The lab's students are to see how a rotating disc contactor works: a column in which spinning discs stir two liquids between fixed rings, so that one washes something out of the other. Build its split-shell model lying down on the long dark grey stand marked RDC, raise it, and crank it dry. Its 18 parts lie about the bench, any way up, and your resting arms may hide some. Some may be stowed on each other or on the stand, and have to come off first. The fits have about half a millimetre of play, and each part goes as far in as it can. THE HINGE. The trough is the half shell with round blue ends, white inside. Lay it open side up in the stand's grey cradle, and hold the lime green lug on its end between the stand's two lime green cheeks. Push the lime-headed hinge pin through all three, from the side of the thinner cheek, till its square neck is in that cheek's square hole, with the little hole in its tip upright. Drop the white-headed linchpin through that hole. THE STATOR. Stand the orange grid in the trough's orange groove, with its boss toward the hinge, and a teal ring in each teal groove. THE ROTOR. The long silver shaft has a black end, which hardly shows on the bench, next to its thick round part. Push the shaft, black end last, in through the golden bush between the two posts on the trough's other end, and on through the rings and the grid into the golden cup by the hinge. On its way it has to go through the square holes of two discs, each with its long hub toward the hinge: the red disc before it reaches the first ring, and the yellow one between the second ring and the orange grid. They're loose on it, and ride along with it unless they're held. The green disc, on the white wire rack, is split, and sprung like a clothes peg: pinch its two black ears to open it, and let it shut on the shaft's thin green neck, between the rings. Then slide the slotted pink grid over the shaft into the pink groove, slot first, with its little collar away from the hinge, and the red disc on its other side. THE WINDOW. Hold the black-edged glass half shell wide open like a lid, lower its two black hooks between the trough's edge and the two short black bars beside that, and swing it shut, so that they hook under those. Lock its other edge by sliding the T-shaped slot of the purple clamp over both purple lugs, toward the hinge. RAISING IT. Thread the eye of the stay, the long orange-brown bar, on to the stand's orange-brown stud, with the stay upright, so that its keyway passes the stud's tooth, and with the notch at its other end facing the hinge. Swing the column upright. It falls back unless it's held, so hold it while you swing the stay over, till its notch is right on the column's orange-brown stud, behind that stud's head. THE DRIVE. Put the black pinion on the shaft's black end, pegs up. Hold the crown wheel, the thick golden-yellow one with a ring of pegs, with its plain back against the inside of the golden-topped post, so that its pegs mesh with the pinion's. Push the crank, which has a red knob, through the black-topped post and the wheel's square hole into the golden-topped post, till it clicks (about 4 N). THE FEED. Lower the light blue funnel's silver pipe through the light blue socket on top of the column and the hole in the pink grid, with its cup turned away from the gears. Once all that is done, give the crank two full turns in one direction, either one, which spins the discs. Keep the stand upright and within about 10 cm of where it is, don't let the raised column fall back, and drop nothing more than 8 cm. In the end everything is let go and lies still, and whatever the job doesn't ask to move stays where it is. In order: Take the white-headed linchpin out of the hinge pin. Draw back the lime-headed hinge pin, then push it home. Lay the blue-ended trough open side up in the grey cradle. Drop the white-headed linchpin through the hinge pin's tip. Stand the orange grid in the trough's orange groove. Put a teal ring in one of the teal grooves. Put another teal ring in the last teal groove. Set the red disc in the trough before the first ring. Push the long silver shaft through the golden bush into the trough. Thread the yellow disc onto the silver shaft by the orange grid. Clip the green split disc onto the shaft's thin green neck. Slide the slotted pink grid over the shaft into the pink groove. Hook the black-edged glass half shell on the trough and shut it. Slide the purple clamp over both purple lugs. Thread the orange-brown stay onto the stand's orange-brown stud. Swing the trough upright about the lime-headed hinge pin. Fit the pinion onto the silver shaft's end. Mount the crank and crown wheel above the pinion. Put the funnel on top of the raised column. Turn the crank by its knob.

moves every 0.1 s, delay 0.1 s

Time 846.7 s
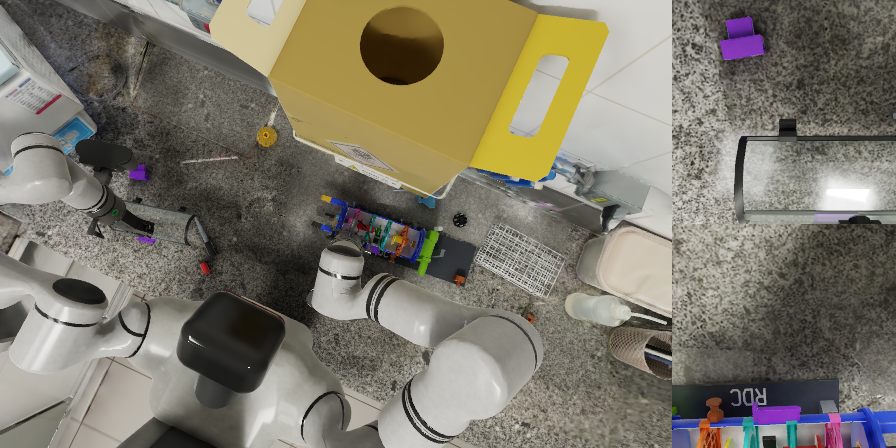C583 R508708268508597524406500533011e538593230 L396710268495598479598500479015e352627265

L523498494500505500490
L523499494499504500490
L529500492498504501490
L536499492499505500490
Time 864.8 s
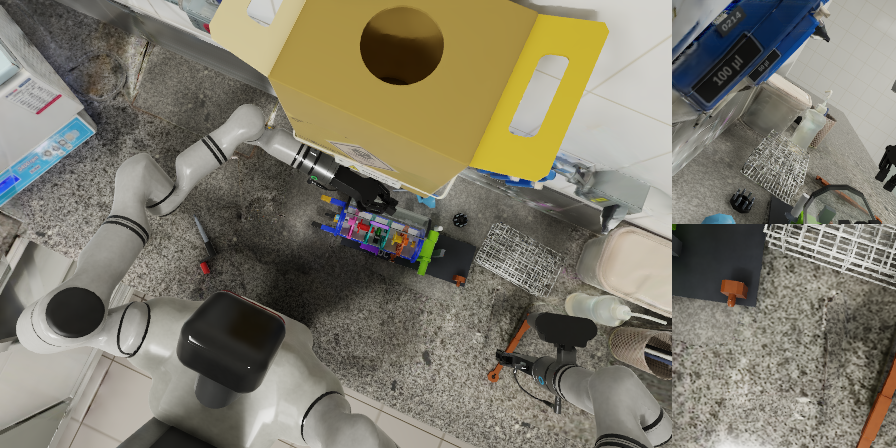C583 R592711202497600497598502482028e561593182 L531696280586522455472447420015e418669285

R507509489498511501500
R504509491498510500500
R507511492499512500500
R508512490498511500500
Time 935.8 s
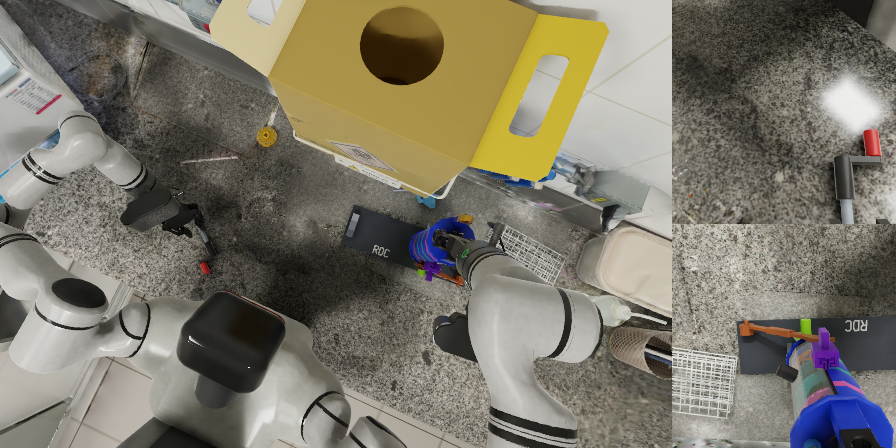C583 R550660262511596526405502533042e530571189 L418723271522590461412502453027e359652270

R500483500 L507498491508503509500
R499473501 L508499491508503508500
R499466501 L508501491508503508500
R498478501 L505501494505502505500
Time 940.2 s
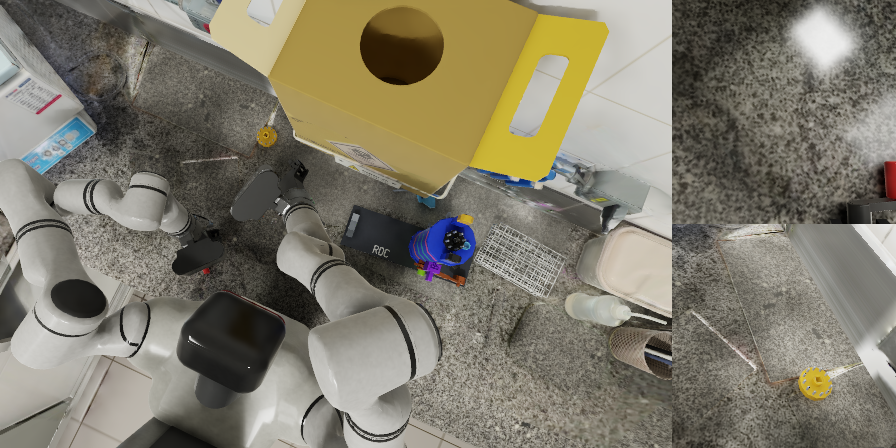C583 R472700302476578558568471567042e511589234 L423733261498598479410489457027e372658281

R489532514499509509500
R490533513499509509500e502537522
R490532513499509509500e502538519
R489532513499507508500
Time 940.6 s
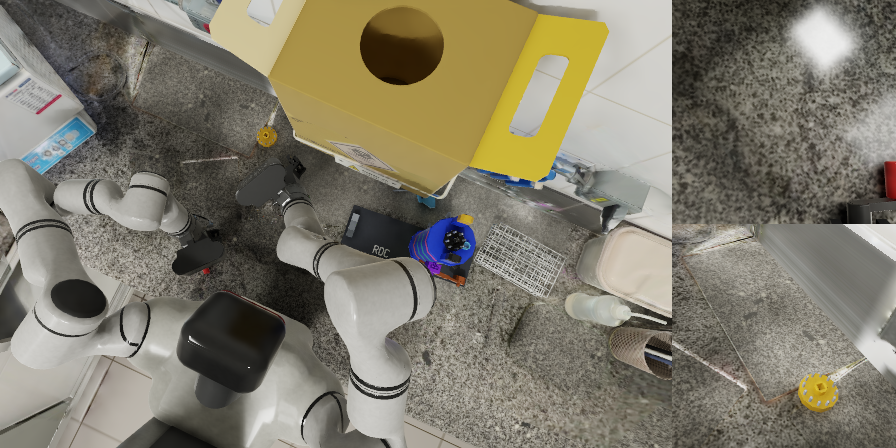C583 R468712309474574561580481557042e514604244 L423733261498598479410489457027e372658281

R491529512498507508500
R494520506498505506500
R494515506499504505500
R495514509500504505500
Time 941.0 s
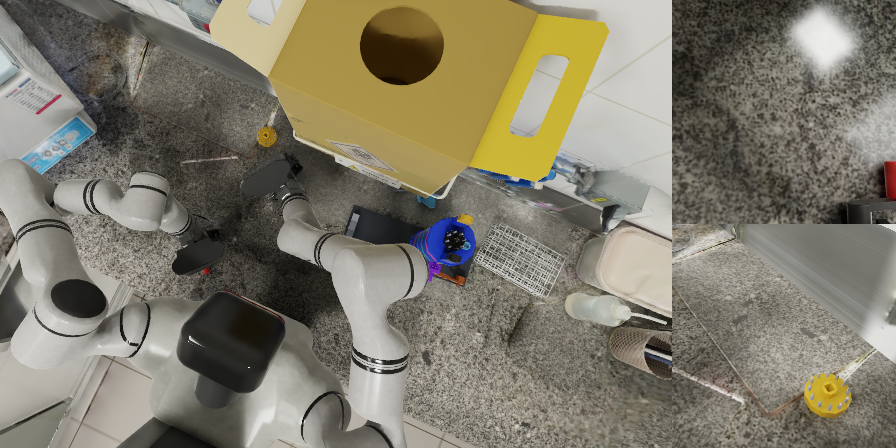C583 R465722313472573563586490550042e516617249 L423733261498598479410489457027e372658281

R495514507499503505500
R496512505499503504500
R496508504499502503500
R496507503499502502500
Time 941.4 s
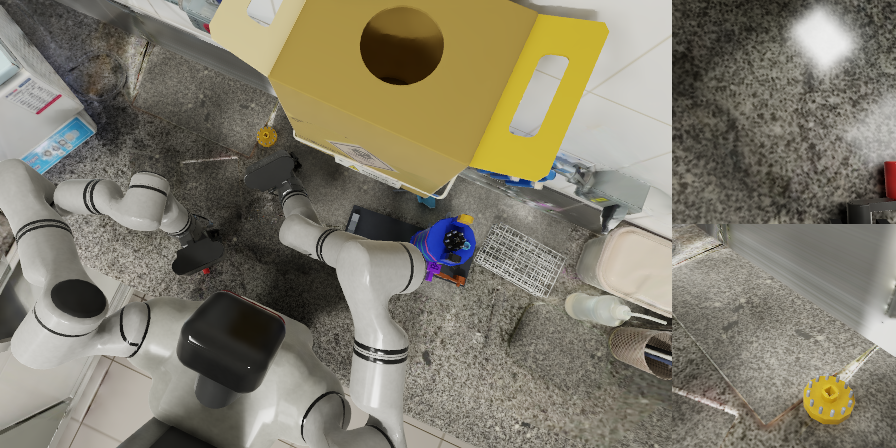C583 R464726317471571564589496546042e517624250 L423733261498598479410489457027e372658281

R497505503500502502500
R497505502
R498504503500501502500
R498504503
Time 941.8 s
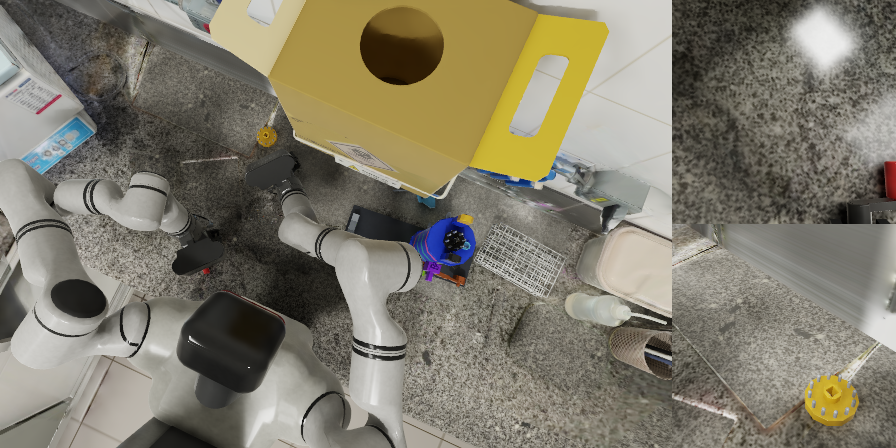C583 R463728318471571564590498544042e517627251 L423733261498598479410489457027e372658281

R498505502499501502500
R498503501
hold
hold
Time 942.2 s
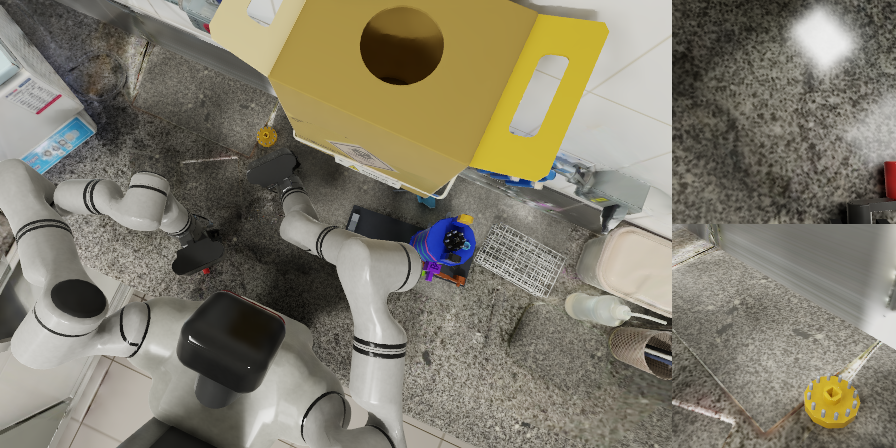C583 R462730319470571564590500543041e517629251 L423733261498598479410489457027e372658281

hold
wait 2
L500500500500500500473
L500500500500500500473
L500500500500500500484
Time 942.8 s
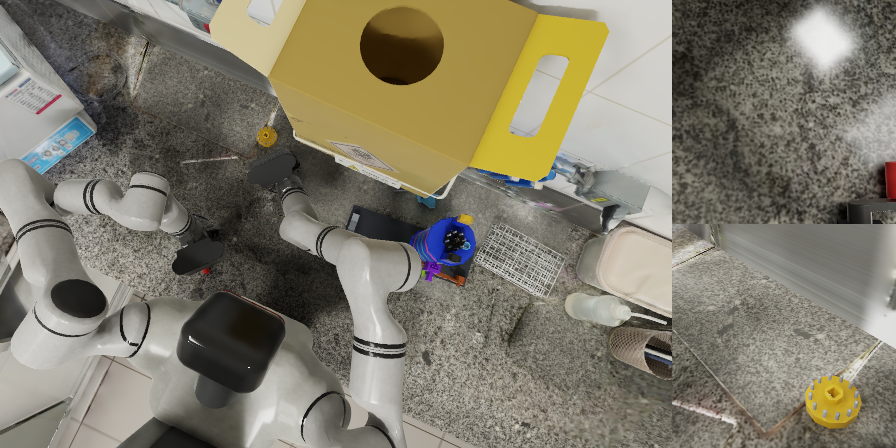C583 R462730319470571564590500543041e517629251 L423733261498598479410489457016e372658281

L500500500500500500484
L500500500500500500484
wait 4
R495493510500500500521 L500496500
R491487519500500500521 L500491500
R493489515501500500513 L499493501
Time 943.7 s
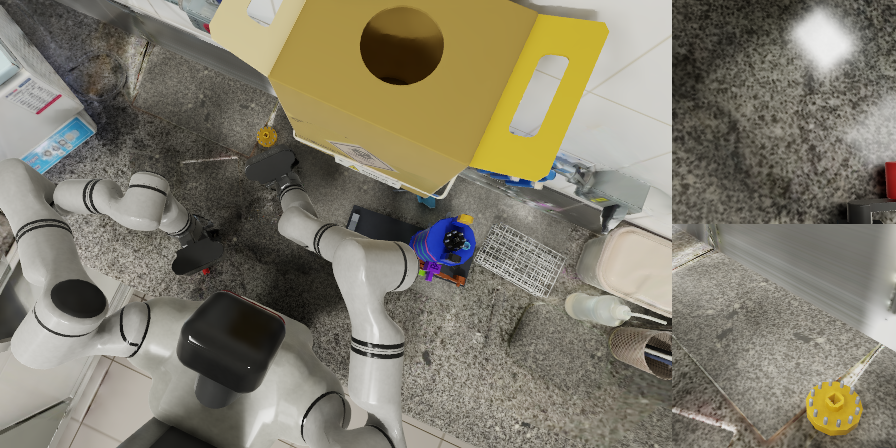C583 R461728321470571564591501542054e515628251 L423732261498598479411489457016e372658281

R492499512 L499491503
R492503514 L501488505
R492502514 L501489505
R493506509 L500494503
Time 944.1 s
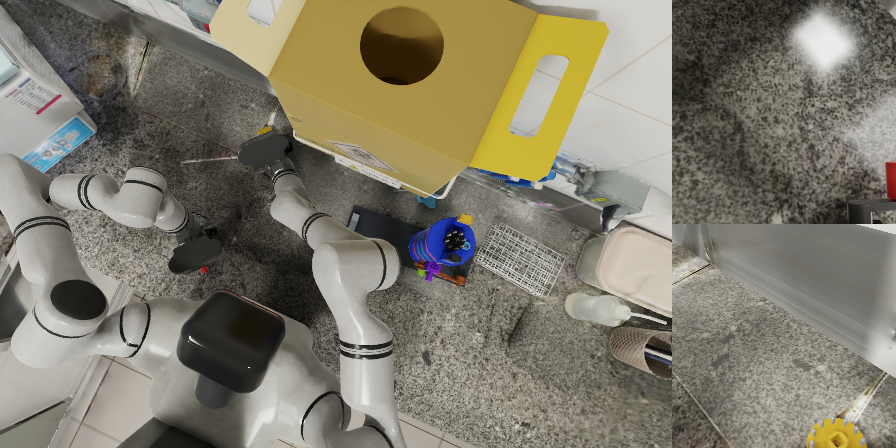C583 R458727328470570564591501542061e509627251 L423728262499598479410489457016e373656283

R495508506 L499498502
R497508504
R498506504
R498504503
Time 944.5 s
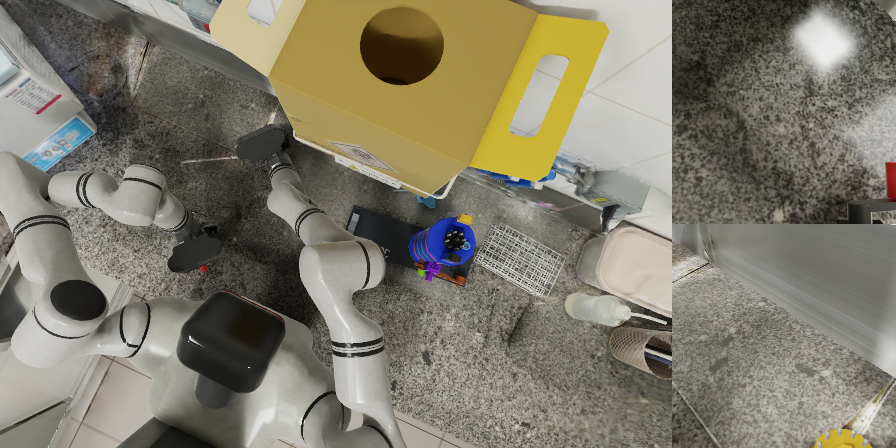C583 R456729331470570564591501542061e504630251 L423727263498598479410489457016e373655283

R498504502
R499504502
R499504503
R499504503
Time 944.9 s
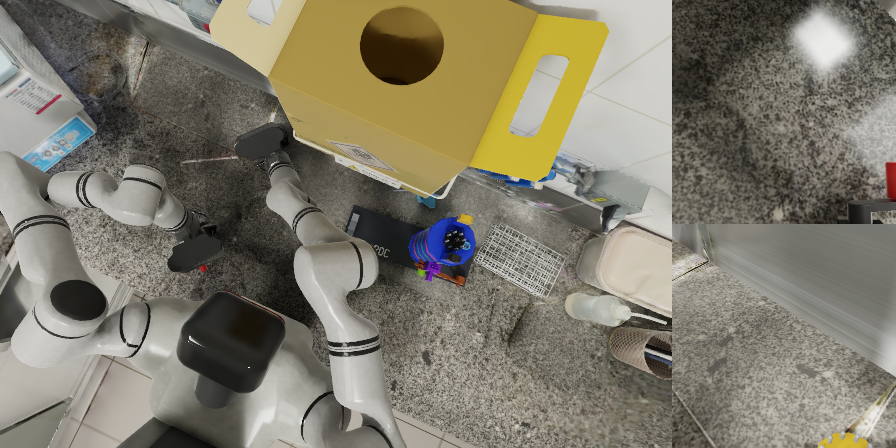C583 R456731332470570564591501542061e503632251 L423727263498598479410489457016e373655283

R499503501
hold
hold
hold
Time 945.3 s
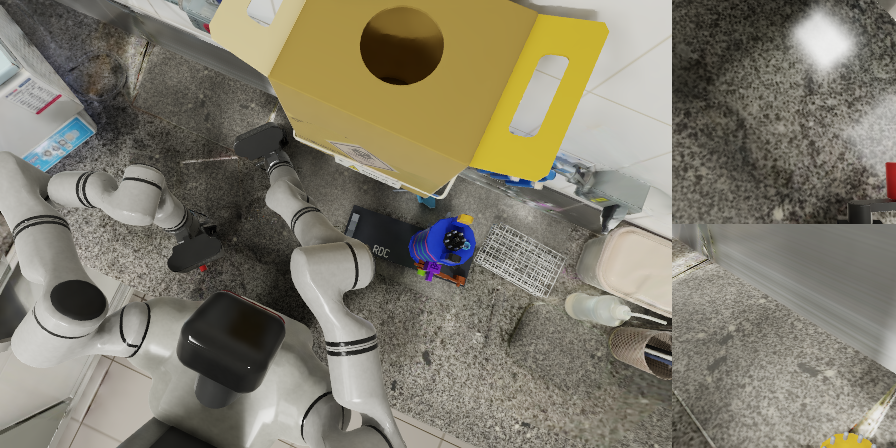C583 R455732333469570564591501542061e501633250 L423727263498598479410489457016e373654283

hold
R501500501500500499460
R501500501500500499460
R499499500500499500460
R500500500500500500460
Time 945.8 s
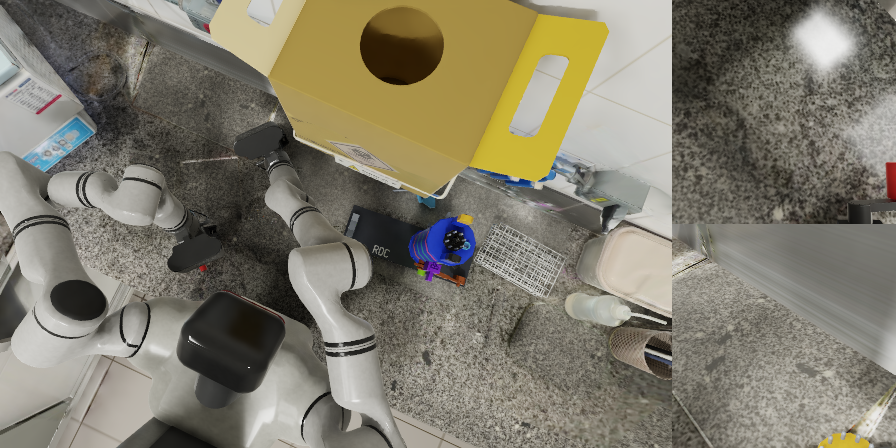C583 R455732333470571564591500542050e501632250 L423727263498598479410489457016e373654283

R501500500500500500460
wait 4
R500489499499500500490 L501493499498504493490
R501479497497500499490 L503485499496508486490
R502470492496498496490 L501485498495507487490
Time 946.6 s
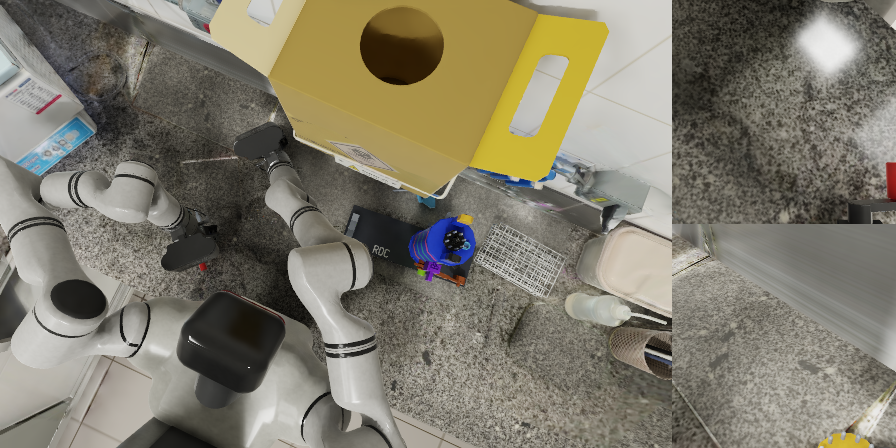C583 R456730332470572562591501542050e500629250 L425724263505597477407496463016e370653281

R502468483495495494490 L502487498495505489490
R500471482496494494490 L503489499496504491490
R502475480498491493490 L505488498496505490490
R504480473498487492490 L508485498495506488490
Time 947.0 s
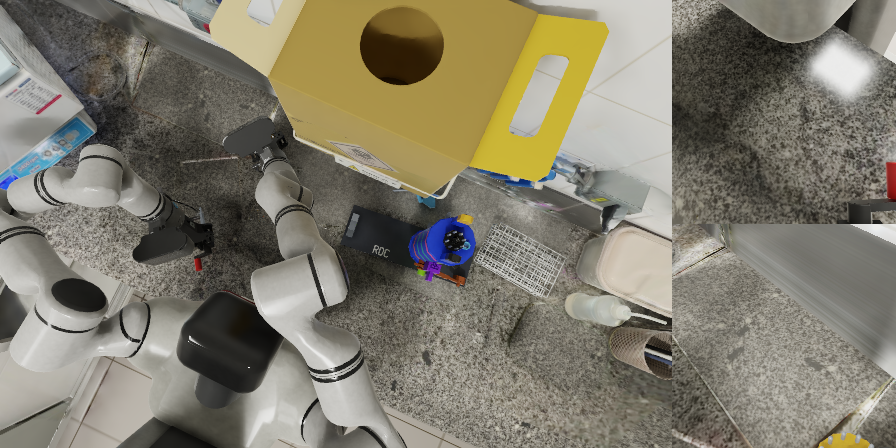C583 R457719324472579555587497549050e492613245 L426719263518594470404510472016e361651274

R504485480499490494490 L505489498496504491490
R504484481500490494490 L507488498496505490490
R505485473499486491490 L512484497495507487490
R503488482500490494490 L509489497496504491490
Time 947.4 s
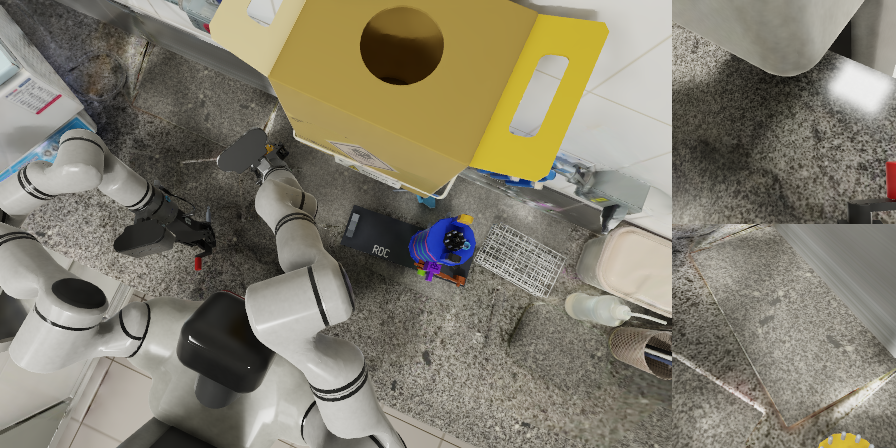C583 R459714314472583548577489563050e493603241 L429713262530588463405524481016e358651270

R505486484500490494490 L510489496496504491490
R508484475498487492490 L515484496495507487490
R505486483499491495490 L511488497496505491490
R507484484499490495490 L513487496496505490490
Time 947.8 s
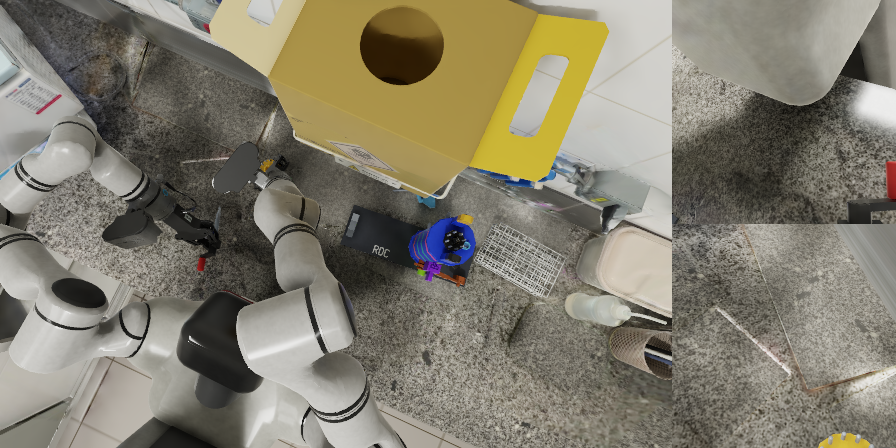C583 R461709305473587542564484575050e494595236 L434707262539580455408537486016e359654270

R512481475497486492490 L518482495495507485490
R514475475497485491490 L522480494494507484490
R514473478497485491490 L522481494495507486490
R510480485497490494490 L517487495496505490490
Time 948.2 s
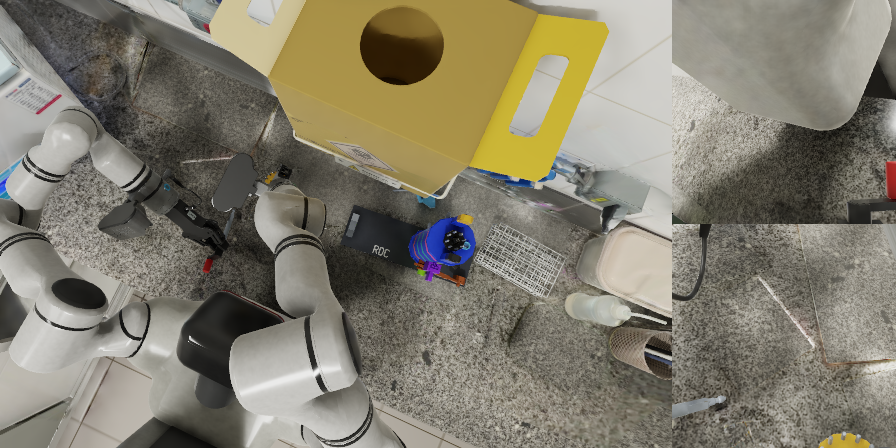C583 R466701295476591533546481587050e494588230 L441700260549569446416554492016e362658271

R510480487497491495490 L517487495496505490490e513515504
R515476484496489493490e508488488 L520484493496506487490
R513477487497490494490 L519485493497505488490
R513477489497490494490 L519486494497504489490
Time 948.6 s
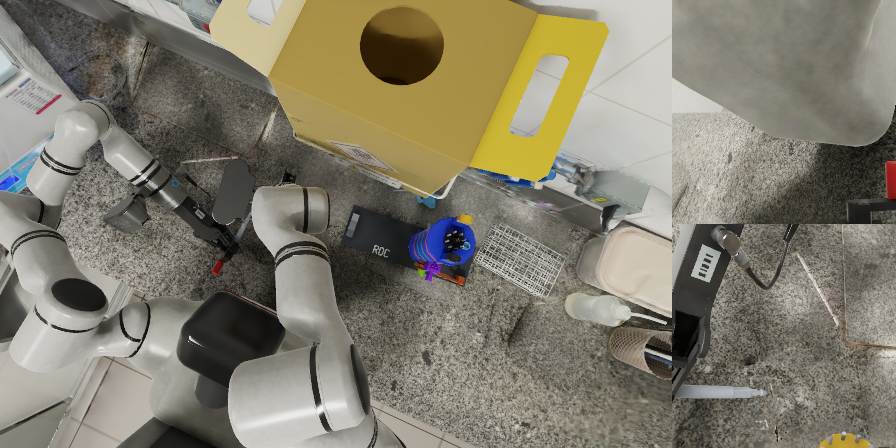C583 R472693288480595524531483594050e496583225 L448694258555557439426567496016e367663273

R516474486496490493490 L521484493496505488490
R516474488496491494490 L521484493496504489490
R516475488496491494490 L521485492496504489490
R520473488497490493490 L523484492496504488490
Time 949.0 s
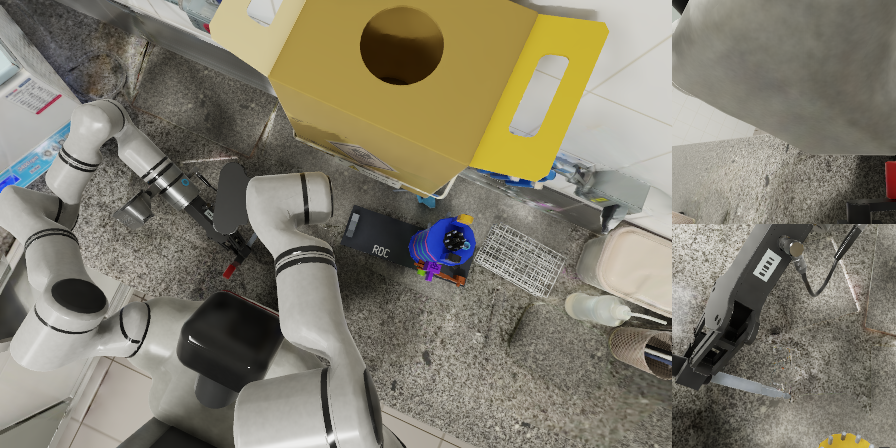C583 R478683282486598515516487598050e498579221 L456688256559546434437577497016e372667275

R520472488497490493490 L524484491496504488490
R520473489497490493490 L525484490497503488490
R521473490498490493490 L526484490497503488490
R522472490498491493490 L526483490496503488490
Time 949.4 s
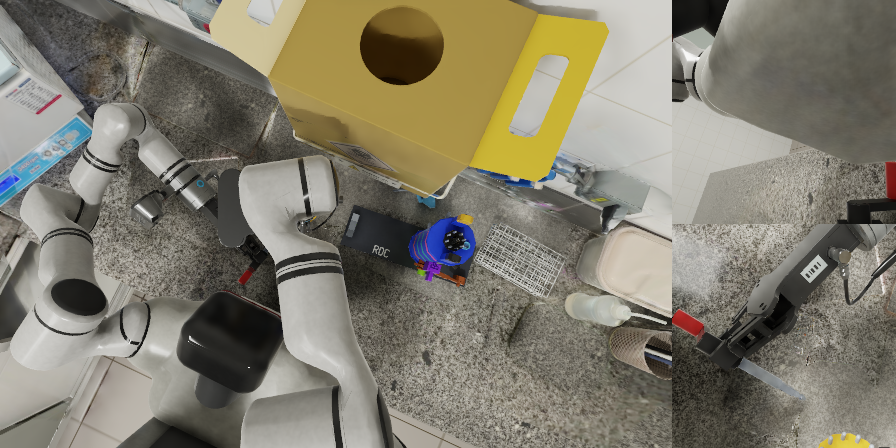C583 R486672277494599509499491600050e500577218 L465682253563532429451587496016e379672275

R514482494499495496490 L517489493497502492490
R516483495500494496490 L518489492498501492490
R522478492501491494490 L525486490497501489490
R525473492501490493490 L529483487497502488490e527517494
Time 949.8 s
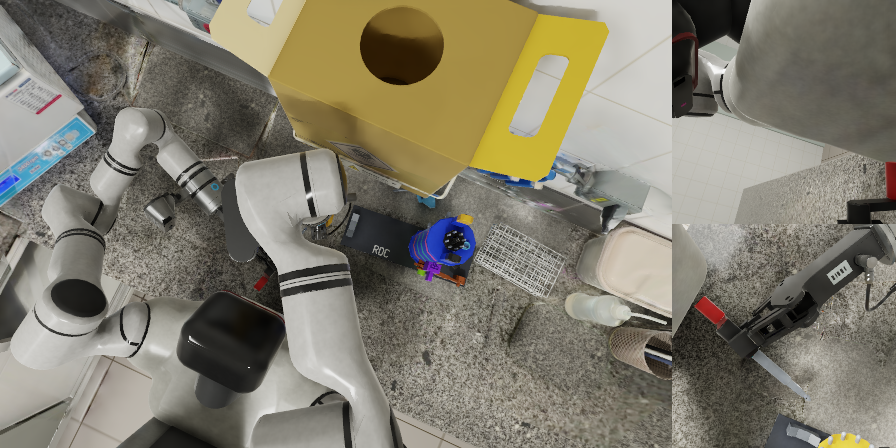C583 R494663273501600507487493599050e502576216 L474677250564521426463593494016e385676275

R515483495501494496490e509496493 L519489491498501493490
R516485497503495496490e512494489 L520488490498500492490
R521483494504491495490 L527486489497500490490
R524479494505490495490 L531483486497500488490
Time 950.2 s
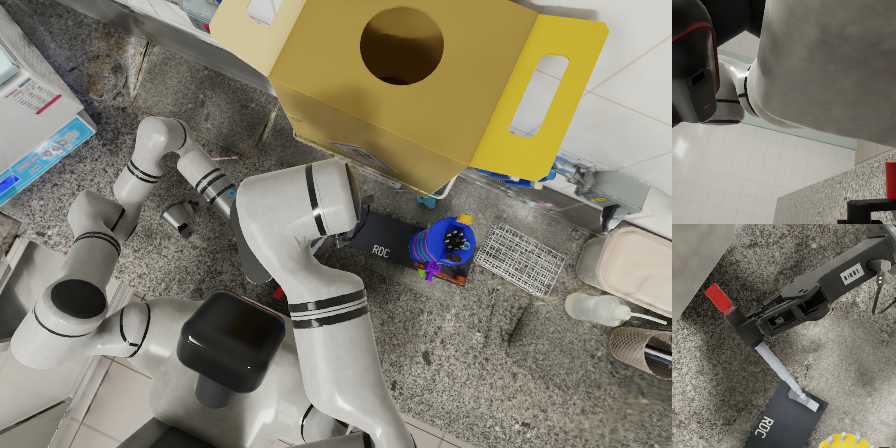C583 R502656270507599510475492597050e506573211 L483671246566510425475597492016e393681273

R514486497503494497490 L520489491498500493490
R515489498505495498490 L520489490498499493490
R520489497507492497490 L527487488498498491490
R523485497508491497490 L531484484498498490490
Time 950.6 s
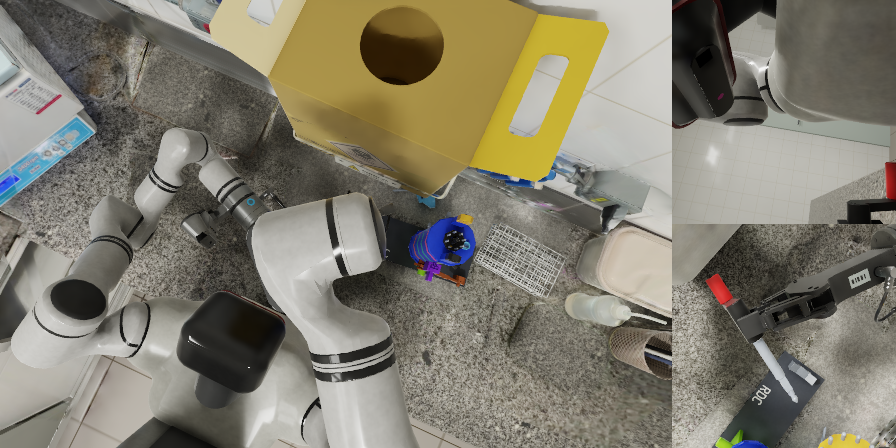C583 R509651268511598517464488592050e510570203 L493667242567500426488599489016e400685270

R513490499505494498490 L520489490498499494490
R513492500506495499490 L520490490499498494490
R517493499508492498490 L528488488499496493490e508503496
R521490498510492498490 L532485485499496492490e509502496
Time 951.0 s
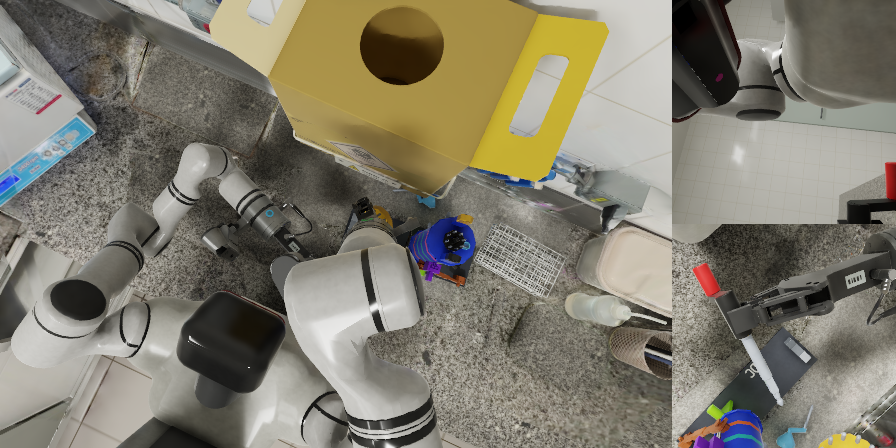C583 R516647267512596526454482587050e517569194 L503662237569492428498599487016e406688266

R511493500507495499490 L519490493499497495490
R511494501507495499490 L520491491499496496490
R516495500508492499490 L528490488500494495490
R519494499510492499490 L532487486500494494490e509501498
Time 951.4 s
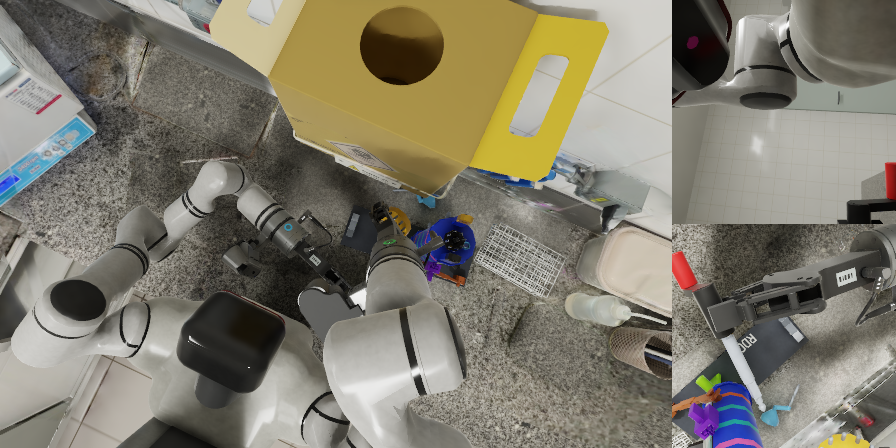C583 R523645267511592537445475580050e526570184 L513658233573486433507599487016e409689265

R511495500507495500490 L520490492500496496490e501496507
R510495501507495500490 L521492495501494499490
R515496501509493499490 L529493493503491499490
R518497500510492499490 L533490489503490498490
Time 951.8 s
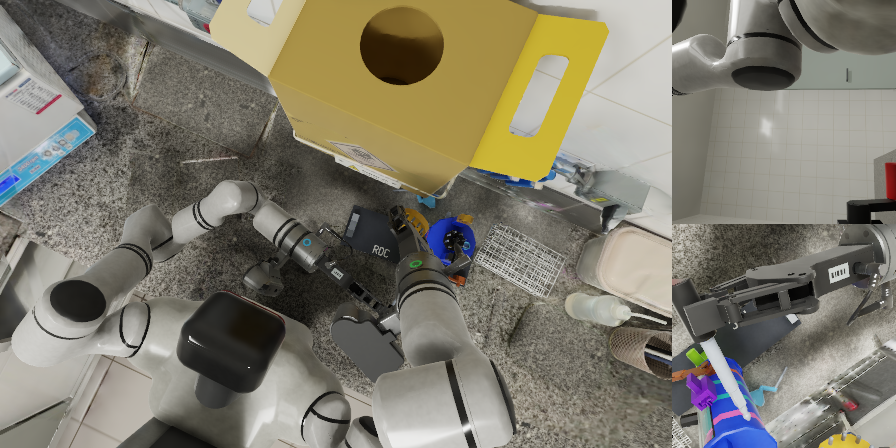C583 R529644266509587548438468571050e536575176 L524655230578484439512599490016e412688265

R510497501507495500490 L521492494501494498490e504494510
R513497501508493500490 L522494497503492501490e502484526
R519497500511490499490 L530498503505487506490
R516498500510493500490 L523495501507490503490
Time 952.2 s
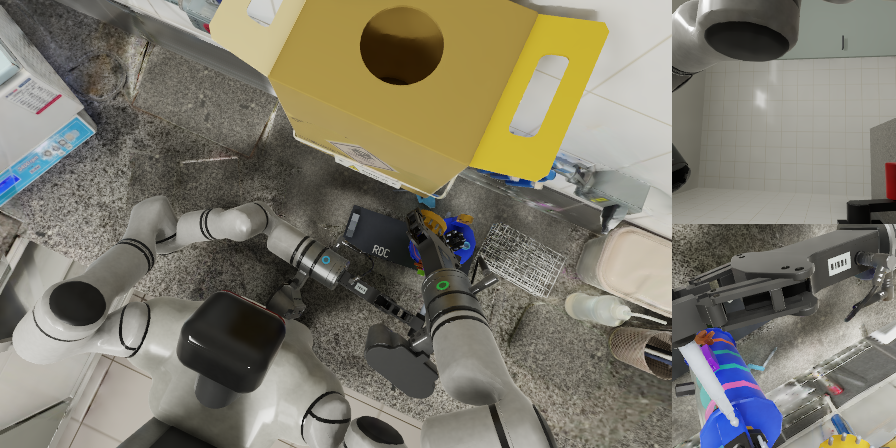C583 R535643266505581559430461560050e550585169 L535653227585488449510599493016e415685269

R515498501510492500490 L509495501506496499490
R518498501510491499490 L502499500
R518500500509493500490e520544487 Le498490512
R509500500505497501490e507523491 Le497488514
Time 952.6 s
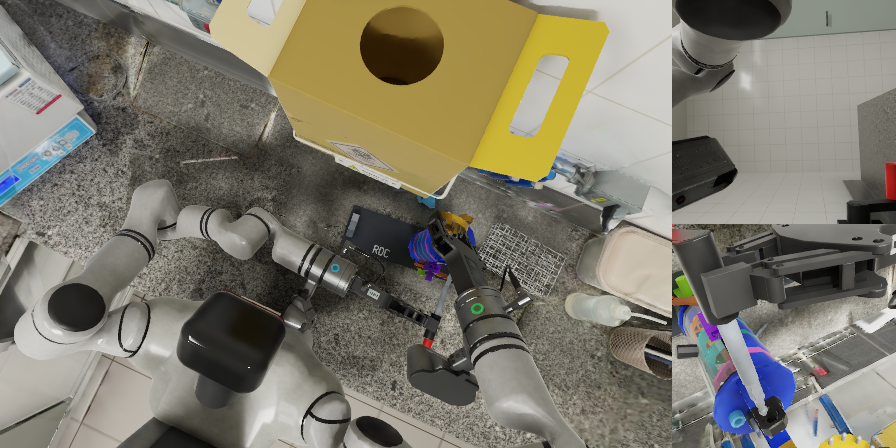C583 R542642266499572569422456544050e563604165 L539652227588491454509600499016e417680275

R508501500504498501490 L500499502
R509499500505496499490
R510500500505497500490
R507500500504497500490
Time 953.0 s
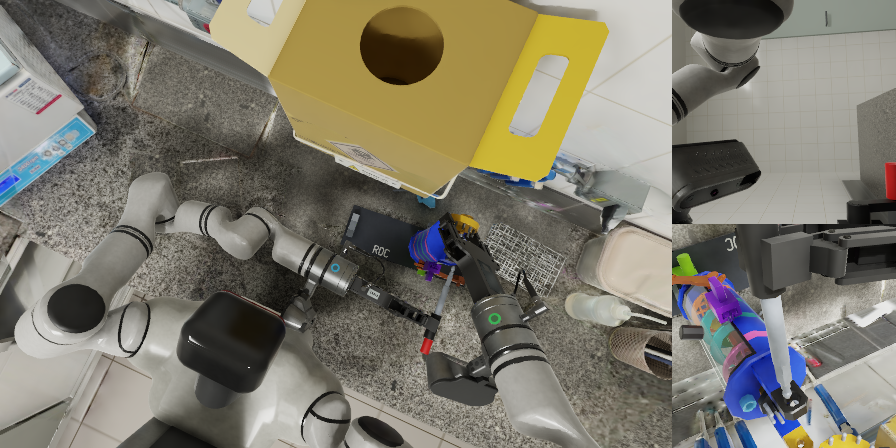C583 R546642266495567574420453537050e566613162 L539652228588492454509600499016e417678278

R506500500503498500490 Le498490510
R506500500502498500490 Le498490510
R506499500503498500490
R506500500503499501490
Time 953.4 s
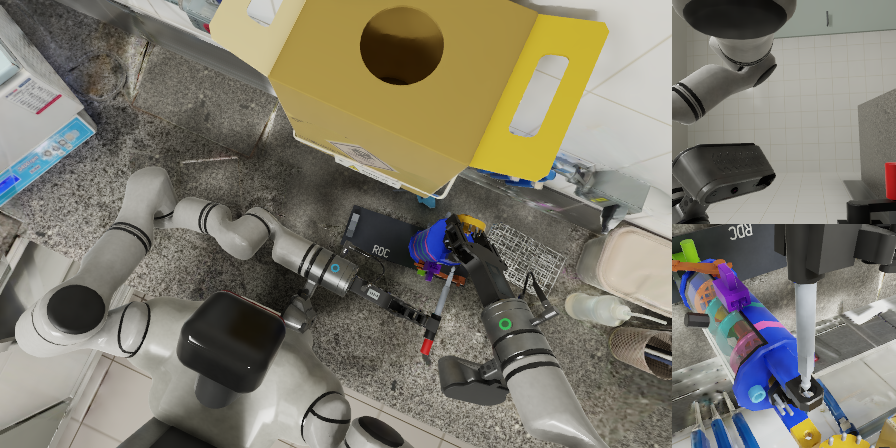C583 R548642266493564576418453532050e567619161 L539652227588491454509600499016e417676280

R505500500502499500490
R503499500
R502499500
hold
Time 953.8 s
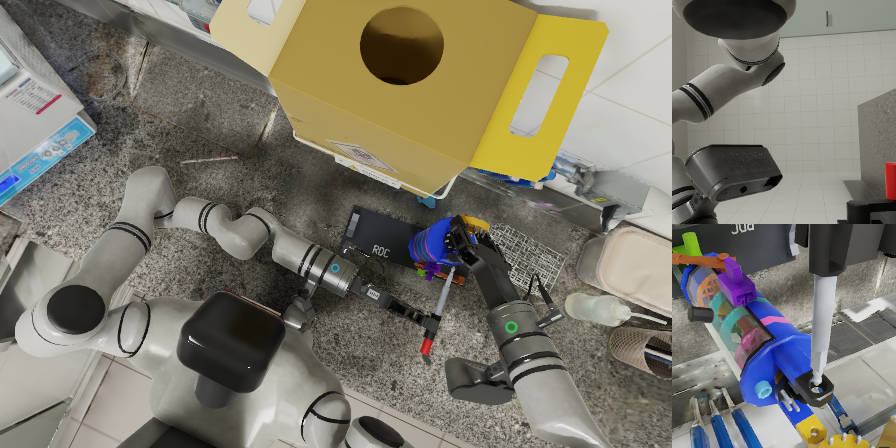C583 R550643266491563577417452530050e568622160 L539652227588491454509600499016e417675280

hold
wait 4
R500506501 L500501503499498501490
R500512501 L500502506498497502490
R500516500 L502501509501498503490
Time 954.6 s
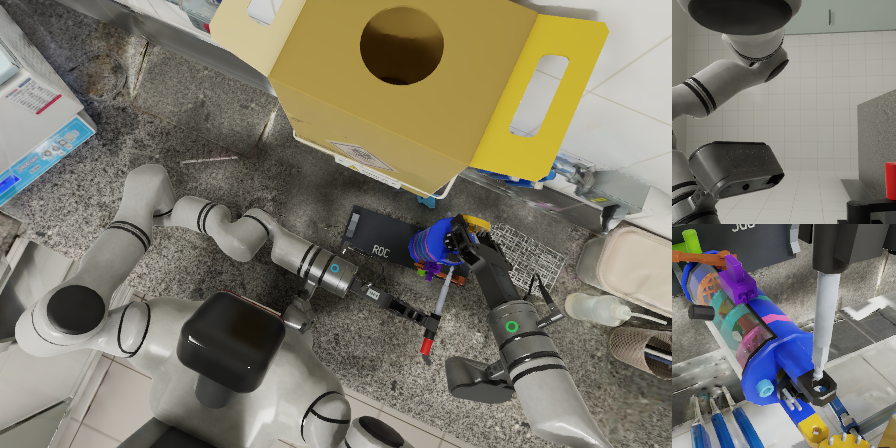C583 R550644266492562578417452530050e568623160 L539652228589492455507600497016e416675281

R500515501 L503501510502499504490
R499510501 L502501505502499502490
R499508500 L502501505502500502490
R500509500 L502500507502500503490e502488509
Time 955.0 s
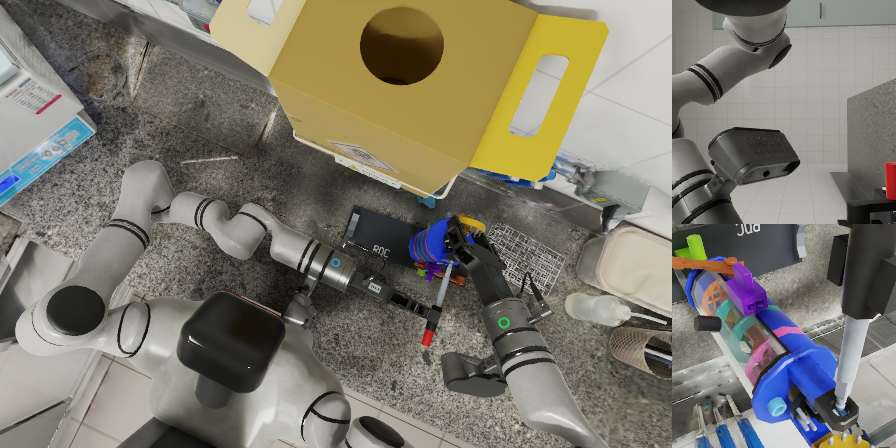C583 R550649266492562578417452530050e568627159 L540652231590496456503600498016e417672283

R499508500 L502501507501500503490
R499505500 L502502506503500504490
R499505500 L503501507502500505490
R499506500 L502500506503500504490
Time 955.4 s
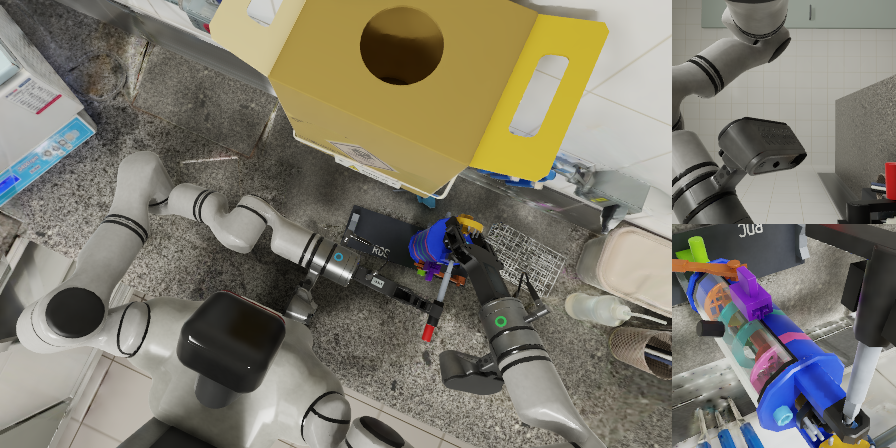C583 R550651266492562578417452530050e568628158 L541652233590502456498600500016e418668286

R499504500 L501502504501500503490
R499503500 L501501504502499502490
R500503500 L502501505502499504490
R500504501 L502501506503500504490
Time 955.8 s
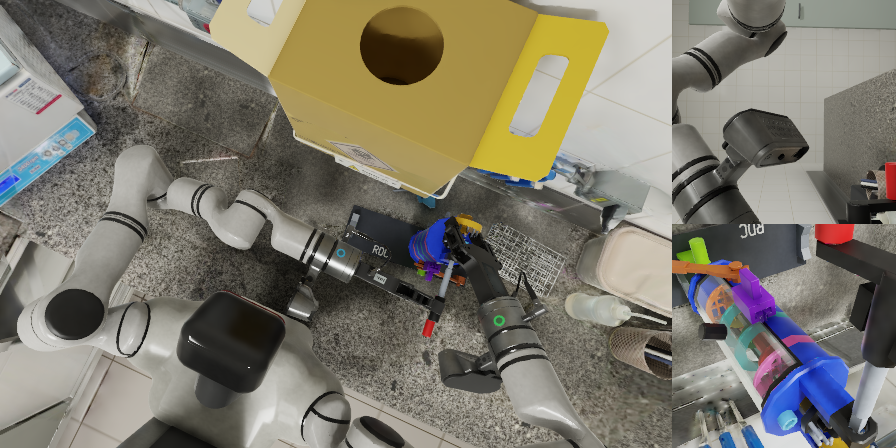C583 R551652266492562578417452530050e568629158 L541652234590507456493600501016e419665288

R499503501 L502501506502500503490
R499502500 L501501504
hold
hold
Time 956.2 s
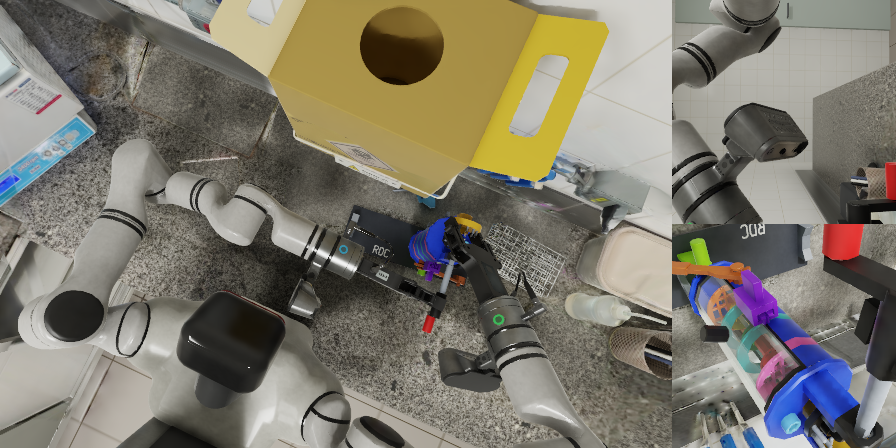C583 R551653266492562578418452530050e568629158 L541652236589510456490599503016e420662289

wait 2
R498500501500499499490 L501501503501500502490
R498500501 L502500505501499503490
R498500501 L502500506501499504490
L502501505502500503490
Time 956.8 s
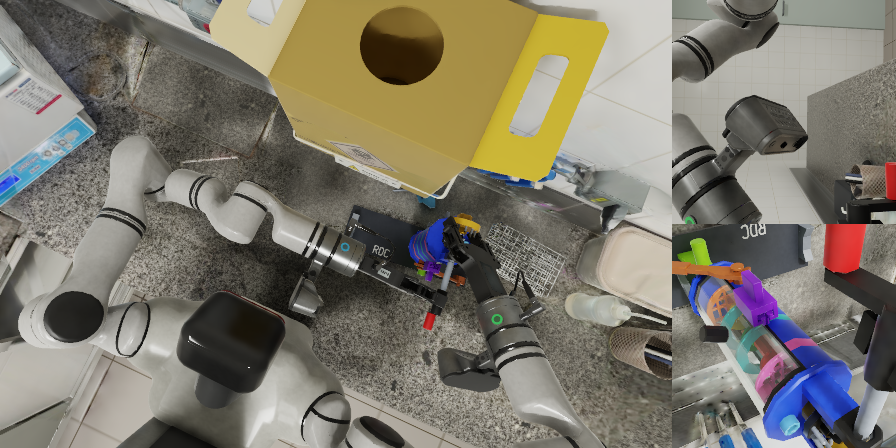C583 R550653267492562578417452529050e568629158 L542652237589514457487599504016e420660290

L502500506501500503490
L502500505
L501501505501499502490
L501501504
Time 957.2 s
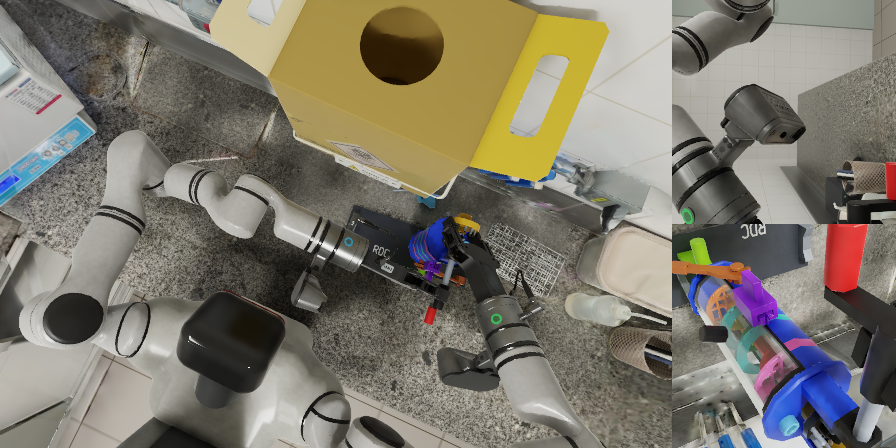C583 R550653267492562578417453529050e568629158 L543652239589517457483598505016e421656291

L501501504501500502490
L501500504
L501501502
hold
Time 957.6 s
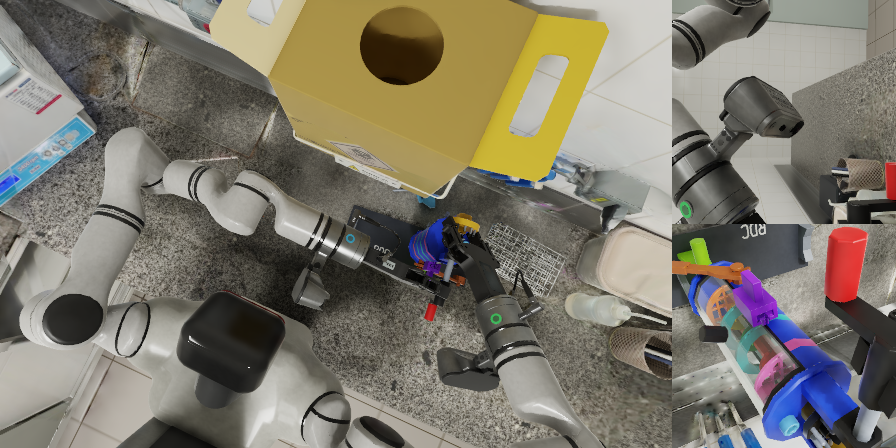C583 R550653267492562578417453529050e568629158 L543653240589519458481598506016e422655292

hold
hold
L501500502
L502500505
L502501506
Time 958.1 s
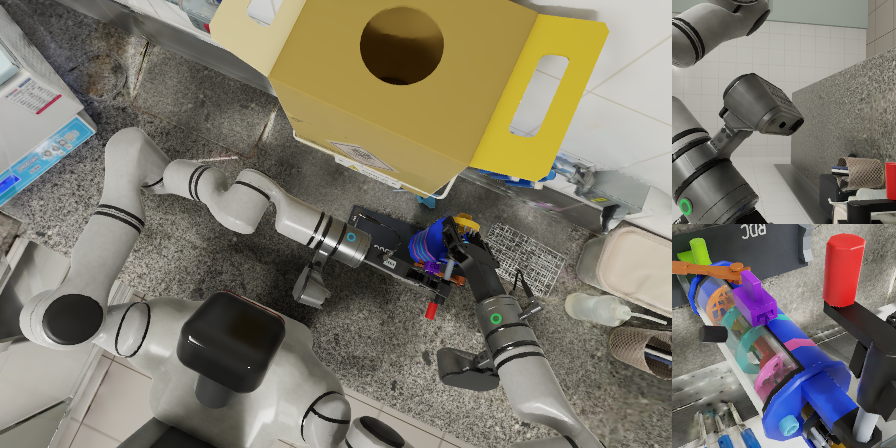C583 R550653267492562578417453529050e568629158 L543653241589519458481598506016e422655292

L502501506
L502500506
L501500506
L501500503
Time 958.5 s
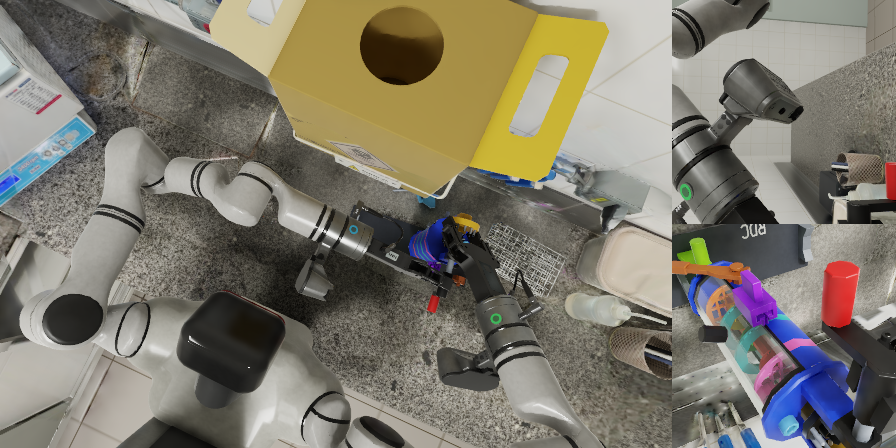C583 R550653267492562578417453529050e568629158 L544653244589520458481598506016e422655292

L501501502
L501501503
L501500503
L501500504
